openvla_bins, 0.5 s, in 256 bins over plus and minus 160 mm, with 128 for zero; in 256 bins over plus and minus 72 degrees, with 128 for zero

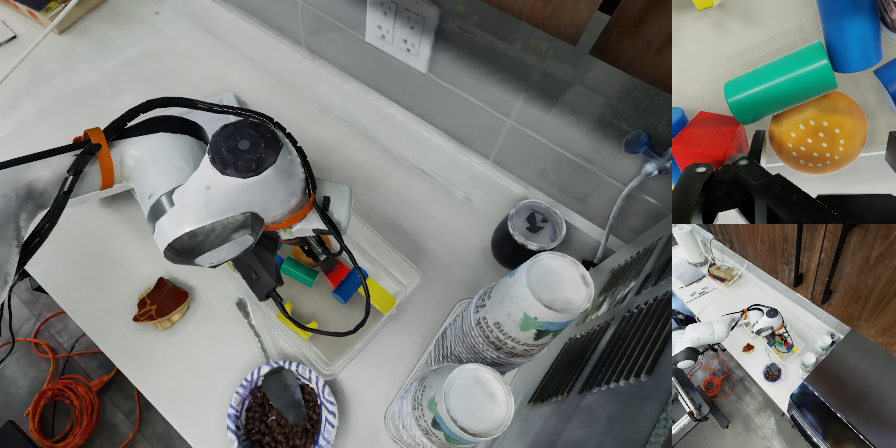R -44 33 754, 13 32 94, -61 -73 33, 84. Camera 707, 0 -46 -89

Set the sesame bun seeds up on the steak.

128 131 134 128 128 128 243
